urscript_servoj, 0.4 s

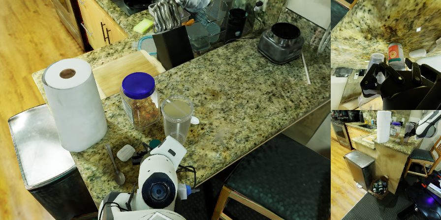R joints -4 5 7 -145 9 195 -8, 621 13 53, 71 1 -70, -2 100 0, 69. Camera 155 9 824, 64 -4 -77, -7 -100 -1
servoj([-0.0714, 0.0852, 0.1303, -2.5360, 0.1626, 3.4046, -0.1477])
rq_move(55)

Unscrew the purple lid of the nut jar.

servoj([-0.0715, 0.0969, 0.1306, -2.5234, 0.1568, 3.4119, -0.1412])
rq_move(36)
